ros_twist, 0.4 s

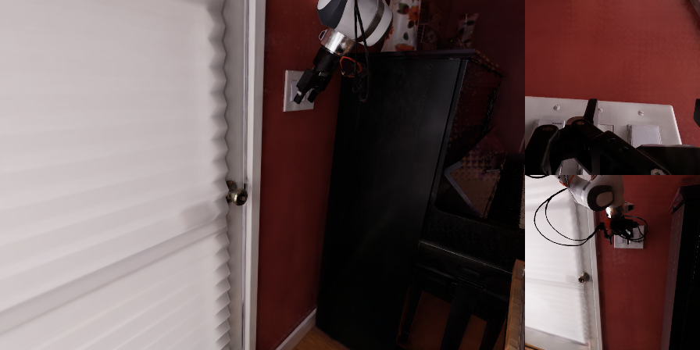R 684 -173 353, 49 6 -87, -13 99 0, 88. Camera 160 588 410, 63 -71 -31, -74 -68 3

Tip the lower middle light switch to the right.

twist: {linear: {x: 0.017, y: 0.000, z: -0.003}, angular: {x: 0.00, y: 0.00, z: 0.00}}
gripper: {position: 0.087}
